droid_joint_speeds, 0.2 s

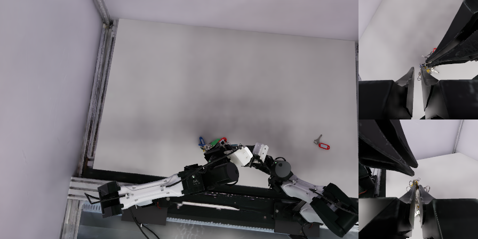R joints 48 86 19 80 -23 7, 203 22 201, 30 93 21, 95 -31 -3, 1. L joints -71 69 63 -36 -37 2, 199 50 238, 76 -37 -54, -62 -66 -43, 9. Camera 11 173 1369, 23 3 -97, 11 -99 0

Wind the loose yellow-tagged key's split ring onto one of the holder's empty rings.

[-0.01, -0.11, 0.05, -0.26, -0.02, -0.03, 1.00, 0.05, -0.08, -0.05, 0.06, 0.09, -0.02, 0.88]
